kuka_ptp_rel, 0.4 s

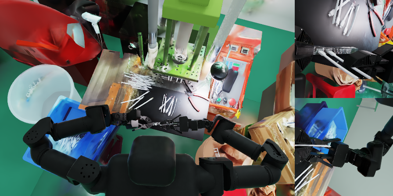R joints -18 -76 51 -126 -33 -23 34, 270 -56 83, 0 99 -17, 95 5 30, 1. L joints -74 67 -88 -140 61 35 -16, 292 12 23, 5 -76 -64, -100 -6 0, 17. Camera 2 2 1146, 37 2 -93, 0 -100 -2

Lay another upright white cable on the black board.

R: PTP_REL {A1 -7.25, A2 -3.57, A3 -4.94, A4 -6.98, A5 -1.86, A6 11.53, A7 4.92}
R: GRIP(0.0)
L: PTP_REL {A1 0.00, A2 0.00, A3 0.00, A4 0.00, A5 0.04, A6 0.01, A7 -0.05}
L: GRIP(0.0)
